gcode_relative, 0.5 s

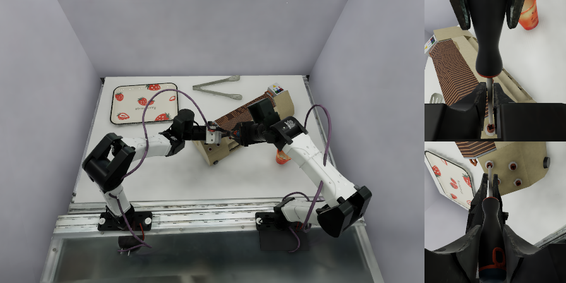R 259 -113 243, 49 25 -83, -84 -13 -54, 26. L 302 -86 173, 9 -98 -16, -86 0 -51, 6. Camera -189 -6 958, 50 -3 -86, -1 -100 3

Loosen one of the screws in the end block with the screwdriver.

T1 G91 G1 X-0.2 Y0.8 Z1.4 A0.0 B0.0 C0.0 S0.0
T2 G91 G1 X1.3 Y1.8 Z-1.2 A0.0 B0.0 C0.0 S3.3
